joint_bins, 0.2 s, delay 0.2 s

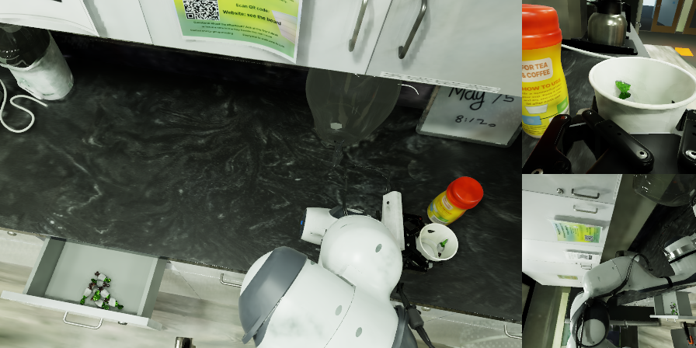R joints -43 40 9 -116 -115 108 -29, 425 -526 86, -10 -97 -21, -99 9 4, 77. Camera 160 -94 1026, 44 0 -90, 1 -100 1

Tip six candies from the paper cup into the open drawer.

129 128 127 128 127 128 129 220
